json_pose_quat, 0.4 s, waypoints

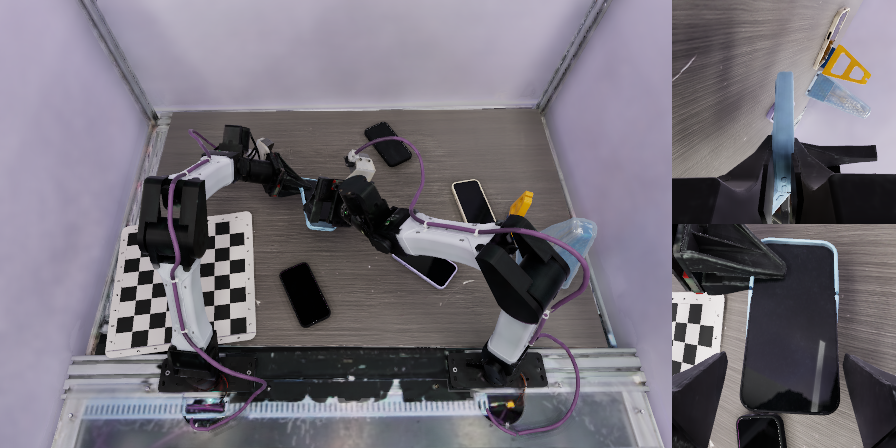R 345 52 120, 73 48 -49, 22 -84 -50, 90. L 423 103 90, 21 -82 -53, 36 -44 82, 10. Camera -162 16 953, 48 1 -87, -1 -100 -2
{"right": {"position": [0.345, 0.052, 0.120], "rotation": [0.285, -0.863, 0.008, -0.418], "gripper": 0.090}, "left": {"position": [0.423, 0.103, 0.090], "rotation": [0.486, 0.847, 0.214, 0.000], "gripper": 0.010}}

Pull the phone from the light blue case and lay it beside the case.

{"right": {"position": [0.345, 0.052, 0.116], "rotation": [0.279, -0.865, 0.009, -0.416], "gripper": 0.089}, "left": {"position": [0.423, 0.102, 0.092], "rotation": [0.490, 0.844, 0.218, -0.002], "gripper": 0.000}}
